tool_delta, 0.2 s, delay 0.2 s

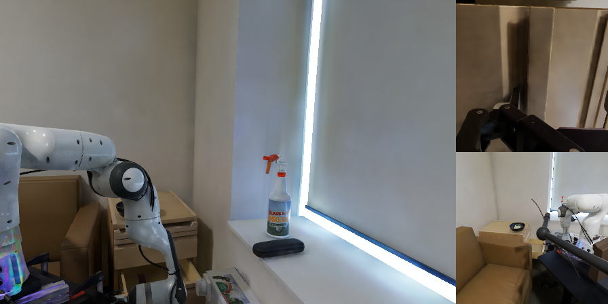R -330 686 1175, -34 6 94, -3 -100 5, 90. Camera 498, 0 11 99, 100 -3 0

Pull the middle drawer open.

R500487480515499501501
